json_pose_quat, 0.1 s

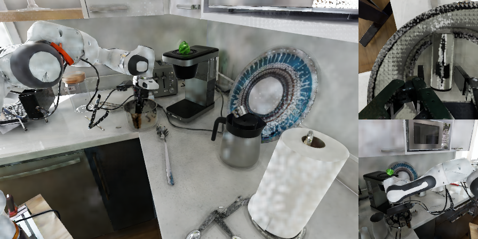R 628 167 46, -27 3 -96, 72 67 -18, 46. Camera 127 -544 548, 64 56 -52, 64 -77 -3
{"arm": {"position": [0.628, 0.167, 0.046], "rotation": [0.132, -0.404, -0.904, 0.042], "gripper": 0.046}}

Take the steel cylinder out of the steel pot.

{"arm": {"position": [0.631, 0.172, 0.035], "rotation": [0.127, -0.407, -0.904, 0.028]}}
